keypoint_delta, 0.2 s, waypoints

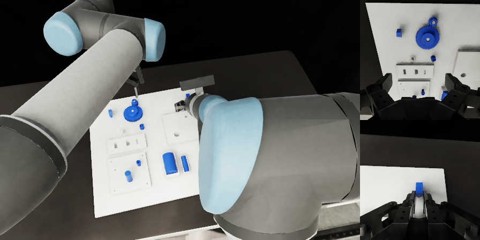R 26 723 573, -19 71 68, 96 0 27, 11. L -175 618 506, 6 97 -25, 97 0 23, 85. Camera 756, -1 82 57, 100 1 0

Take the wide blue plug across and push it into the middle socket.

R493470493511499503489499497 L500500500496500498504500501
